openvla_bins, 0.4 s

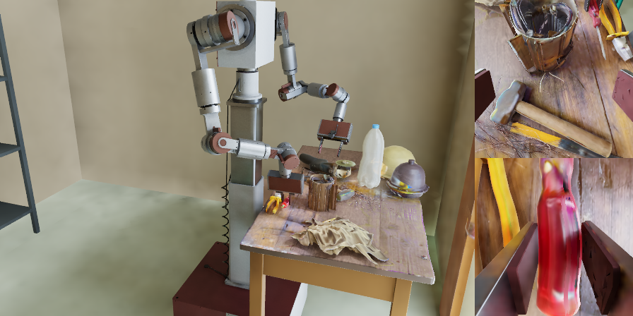R 221 194 1893, 10 77 63, 95 11 -29, 25. L 439 -27 2009, -30 92 -26, -89 -17 43, 84. Base. Camera 884, 0 -94 -34

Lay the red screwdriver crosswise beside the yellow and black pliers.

128 134 131 128 128 128 0 128 128 128 128 128 128 255 128 128 128
